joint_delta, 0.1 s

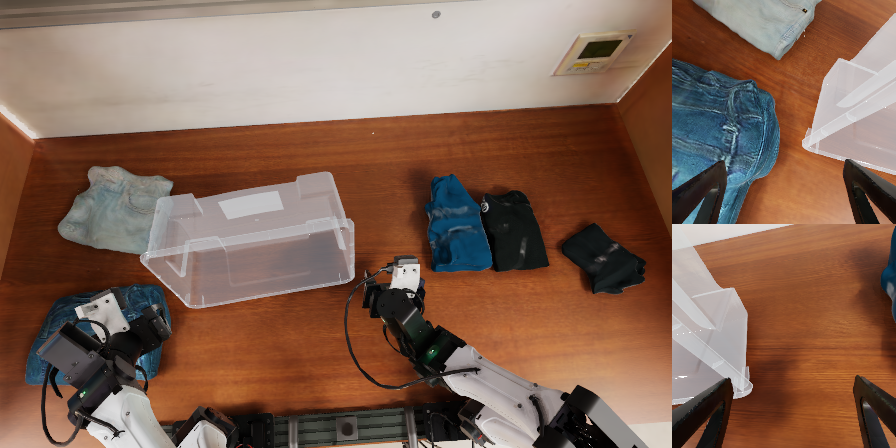R joints 41 72 20 14 27 31, 288 -97 108, 82 13 -55, 4 -98 -17, 79. L joints 47 55 36 -36 25 15, 220 387 150, 65 9 -76, 36 -91 19, 79. Camera 59 13 955, 38 -1 -92, -6 -100 -1

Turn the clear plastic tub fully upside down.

R417500582419347614501 L510595607437515452501
